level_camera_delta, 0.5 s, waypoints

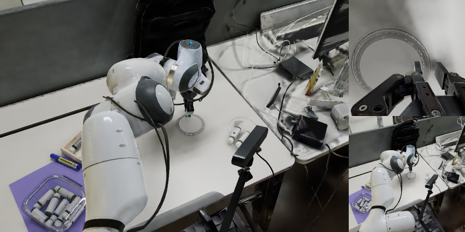R 60 977 891, 0 100 2, -10 -2 99, 22. Camera 1002, 0 75 66, 100 0 0

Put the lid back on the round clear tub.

R503490501499500501501
